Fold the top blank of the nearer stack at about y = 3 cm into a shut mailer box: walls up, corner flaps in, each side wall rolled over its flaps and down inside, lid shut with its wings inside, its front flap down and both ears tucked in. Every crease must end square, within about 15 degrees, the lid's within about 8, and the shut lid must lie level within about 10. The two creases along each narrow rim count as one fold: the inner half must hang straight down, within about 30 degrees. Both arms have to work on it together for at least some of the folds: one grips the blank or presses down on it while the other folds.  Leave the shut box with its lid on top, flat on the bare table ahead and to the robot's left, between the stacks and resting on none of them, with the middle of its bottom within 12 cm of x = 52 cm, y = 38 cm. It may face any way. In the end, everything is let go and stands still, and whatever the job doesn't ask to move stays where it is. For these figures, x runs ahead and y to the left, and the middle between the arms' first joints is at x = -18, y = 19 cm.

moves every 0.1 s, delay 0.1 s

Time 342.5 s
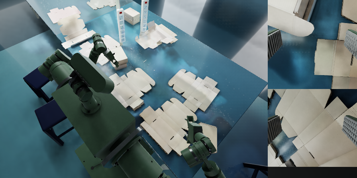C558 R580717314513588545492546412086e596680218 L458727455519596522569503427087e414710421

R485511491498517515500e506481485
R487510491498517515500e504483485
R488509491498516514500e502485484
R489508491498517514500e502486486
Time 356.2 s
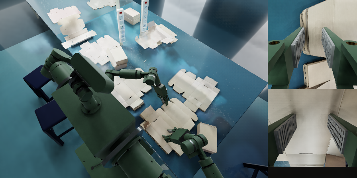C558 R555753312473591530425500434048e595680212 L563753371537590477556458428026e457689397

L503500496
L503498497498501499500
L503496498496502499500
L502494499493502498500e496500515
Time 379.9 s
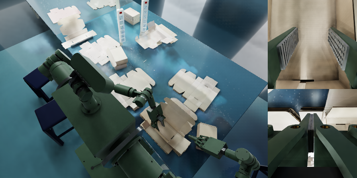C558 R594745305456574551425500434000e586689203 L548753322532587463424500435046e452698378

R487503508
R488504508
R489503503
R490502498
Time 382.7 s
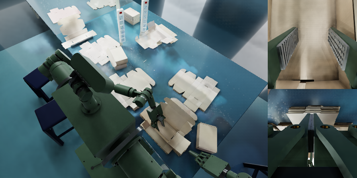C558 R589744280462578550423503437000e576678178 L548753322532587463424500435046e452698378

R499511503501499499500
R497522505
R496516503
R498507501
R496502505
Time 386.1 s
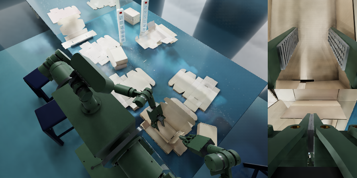C558 R572727300477589540423508437000e589682198 L548753322532587463424500435046e452698378

R491501510499500499500
R489502512498500499500
R489503512499500498500
R489504513
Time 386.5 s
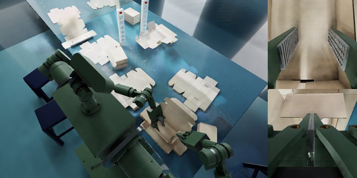C558 R568727304478590538423508437000e591683206 L548753322532587463424500435046e452698378

R489506512499500499500
R489507511498500499500
R489509510
R490510510499500499500
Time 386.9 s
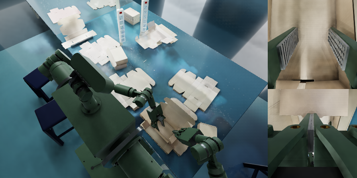C558 R563730310480591537423509437000e592685213 L548753322532587463424500435046e452698378

R491512509498500498500
R492513508
R493514507499500499500
R495515505498500499500
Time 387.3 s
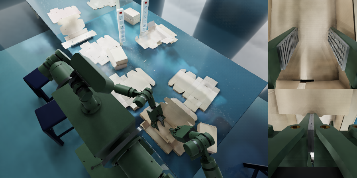C558 R560736313482592535423509437000e591688218 L548753322532587463424500435046e452698378

R496516503497500498500
R498516502497500497500
R499517500497500497500
R500517498496500497500
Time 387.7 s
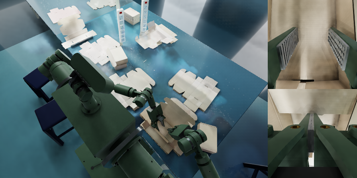C558 R559742315486594531424509436000e590690222 L548753322532587463424500435046e452698378

R503516495495500496500
R506515494495500495500
R508513492494500493500
R509511490492500492500
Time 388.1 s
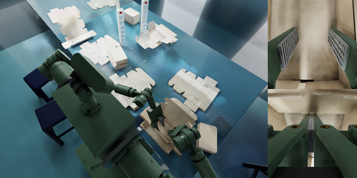C558 R561750312492597523424510435000e590691225 L548753322532587463424500435046e452698378

R504505495495500496500e504495511
Re503495502
R496499504504499507514
R490498507508498515510
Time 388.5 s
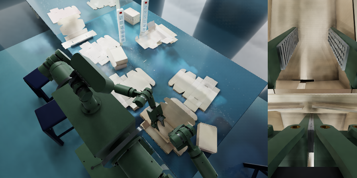C558 R562751311495598519425509435000e590690228 L548753322532587463424500435046e452698378

R491499506508499516521
R492499505507499515512
R494502500503499508522
R497505496500501502516
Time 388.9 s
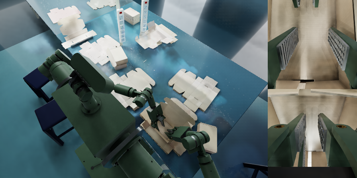C558 R558751314474592530426500433021e589690217 L548753322532587463424500435046e452698378

R496505496500500500524
R496505496500500500516
R497503498500500500510
hold
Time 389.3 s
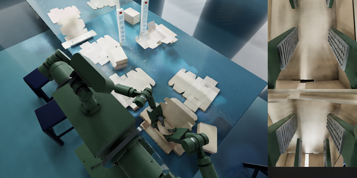C558 R556753312473592530426500433046e588691214 L548753322532587463424500435046e452698378

hold
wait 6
R500503500
R500504500
R500502500
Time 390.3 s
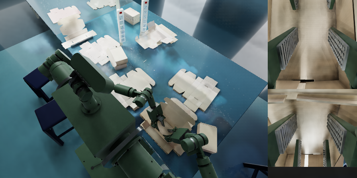C558 R556753312473592530425500433047e588691214 L548753322532587463424500435046e452698378

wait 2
R500500500
hold
R500500499
R500499499
hold
L497485504500500500490
L493469509500500500490
L493463510500500500479
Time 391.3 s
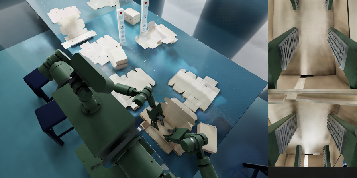C558 R556753312473592530425500433047e588691214 L546749323531587463424500435039e453698378

L493464510500500500489
L494475506500500499489
L493488503
L479496500498499498490
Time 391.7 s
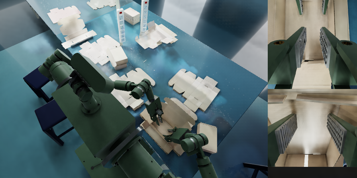C558 R556753312473592530425500433047e588691214 L543736326531587463424500435021e453698380

L467500498497498496491
L462503498497498496490
L462502498497498496500
L472502498498499497492
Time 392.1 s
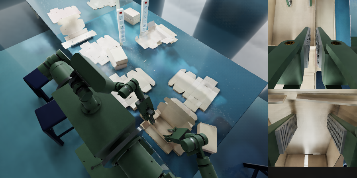C558 R556753312473592530425500433047e588691214 L530736326537584460426502433005e442707381

L482504498499499498500e477515487
L490508501e481512483
L494513500
L496515502
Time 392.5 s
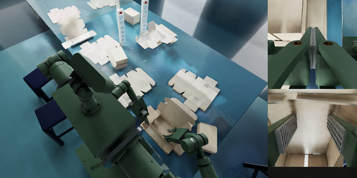C558 R556753312473592530425500433047e588691214 L523739326540582460426503432000e433714378

L496515503e486507488
L496514503e486507483
L496514502
L495513504
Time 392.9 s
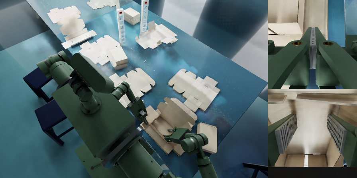C558 R556753312473592530425500433047e588691214 L521745327540582460426503432000e427717375

L494512506e487505489
L496510505e488504484
L497509502
L498508501
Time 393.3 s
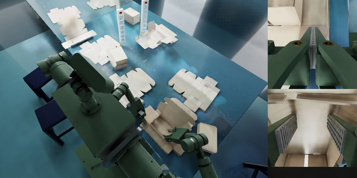C558 R556753312473592530425500433047e588691214 L519750329540582460426503432000e422719372

L499508501
L500505501e496500488
Le497499488
L497487502
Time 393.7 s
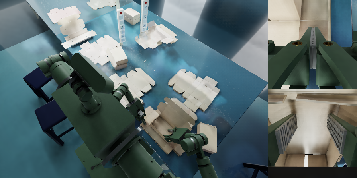C558 R556753312473592530425500433047e588691214 L519752330540582460426503432000e421719370

L495475506
L496478508
L497483510
L498493525499500498500e498501503
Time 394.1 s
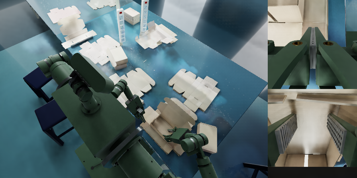C558 R556753312473592530425500433047e588691214 L517744333540583460426503432000e422718370

L500501540498499497500e492504510
L499505544498499498500
L499504545498499497500
L499504545498499497500
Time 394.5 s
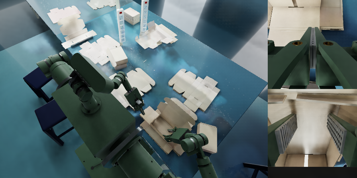C558 R556753312473592530425500433047e588691214 L517745349543580458427503432000e421719375

L498504545
L499502526
L501500507
hold
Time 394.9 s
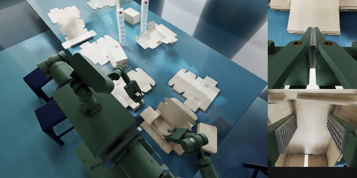C558 R556753312473592530425500433047e588691214 L516746362545578457427504431000e419720382

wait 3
R500485501499500500492 L504500505504508495514
R500470501499500499492 L509500510509516491506
R501466503500500498485 L510501513511517491507
R501467502499500498492 L510500513511517491500
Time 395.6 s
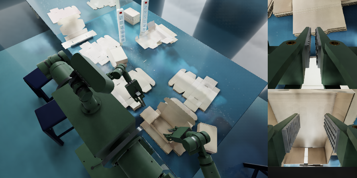C558 R556745312474592528425499433036e590689217 L519746365545578456418516445006e420719388

R496481500500500499495 L509501513511518491500
R491495499 L509501513511518491500
R480498493 L510500513510517491506
R470497489 L510500513510518491506
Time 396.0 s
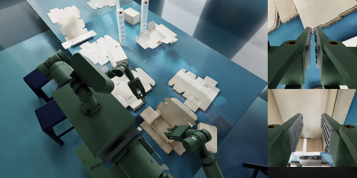C558 R553738311475593528425500434028e592687221 L523746370544578457411536473005e422717399

R479501492 L510501513511518491508
R491504497 L510500513511518491506
R497514499 L509500512511518492507
R499523500 L510500513511517491506
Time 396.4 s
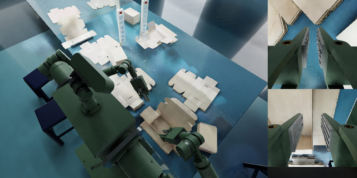C558 R545740309475593528425500434028e590690220 L528746375543579457414550506012e424713408

R500526499 L510500513511518491507
R500525499 L509501512511518492505
R500515499499500500487 L510500513510518491507
R500503498499500500487 L510500513510518491506
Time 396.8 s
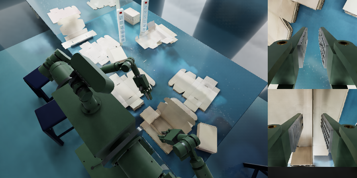C558 R545750309475593528425500434026e587692217 L532746380543580458428558538018e427708416

R500499500500500500476 L510501513511517491507
R500499500501500500488 L510501512511517491505
R501499500500500500495 L505500507506510495500
L501500502
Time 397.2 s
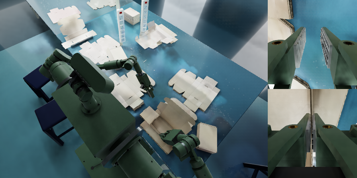C558 R545750309475593528425500434002e587692216 L536747385543580459448559562023e429704422

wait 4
R500500501
R501500503
R503500506
R505500509
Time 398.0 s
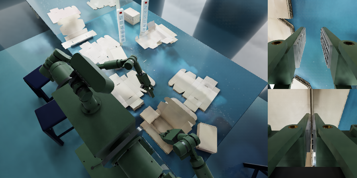C558 R546750310475593528425500434002e588692218 L537747385543580459449559563023e429703422

R507500512
R508500513
R509499515
R510499517
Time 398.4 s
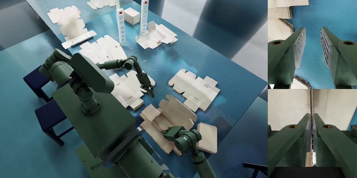C558 R549750315475593528425500434002e589692222 L537747385543580459449559563023e429703422

R511500518
R511500518
R511500518
R511500519
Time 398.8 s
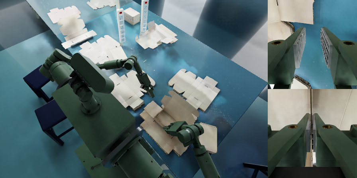C558 R554750322475593527425500434002e590691228 L537747385543580459449559563023e429703422

R510499518
R510499517
R509500515
R508500515
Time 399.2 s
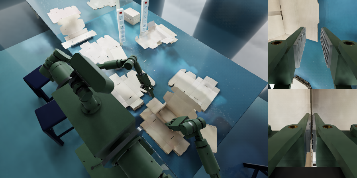C558 R559750329475593528425500434002e591690234 L537747385543580459449559563023e429703422

R507499512
R506499510
R504500507
R502500504
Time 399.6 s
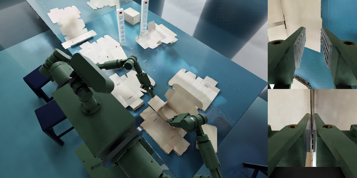C558 R562750334475593528425500434002e591689239 L537747385543580459449559563023e429703422

R501500502
hold
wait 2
L502508499
L503517498
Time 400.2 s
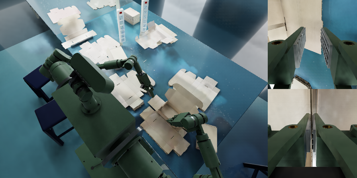C558 R562750335475593528425500434002e591689239 L537747385543580459449559563023e429703422

L503519497499500501500
L503519496
L502511497
L500504499
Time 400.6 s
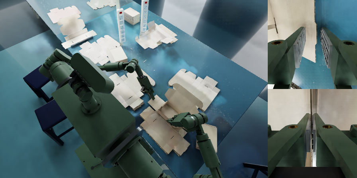C558 R562750335475593528425500434002e591688239 L538754384542580458449559562023e429705420

L500500500
L500500500
L501498499
L499495501
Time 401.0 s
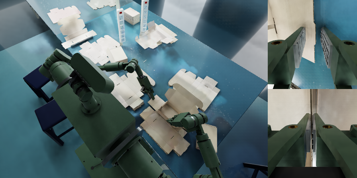C558 R562750335475593528425500434002e591688239 L538755384542581458449559562023e429705420

L500493500
L499494500
L500498500
hold
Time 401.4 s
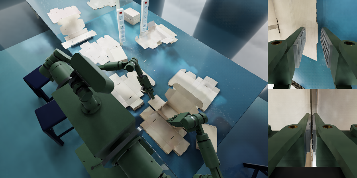C558 R562750335475593528425500434002e591688239 L537753384542580458449559563023e429704421

hold
L502500499
L503500497
L504499496
L504499496
